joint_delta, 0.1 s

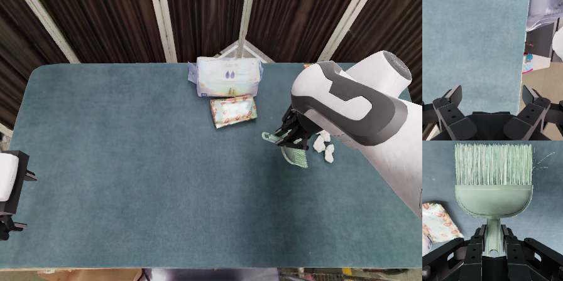R joints -4 9 0 -129 31 130 17, 515 -217 154, -4 40 -92, -100 -4 3, 20. L joints 7 -42 8 -154 5 111 53, 310 338 305, -2 -1 -100, -100 -4 2, 85. Camera 225 -22 843, 38 0 -93, 1 -100 1

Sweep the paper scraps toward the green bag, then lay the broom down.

R540428518395435593601480
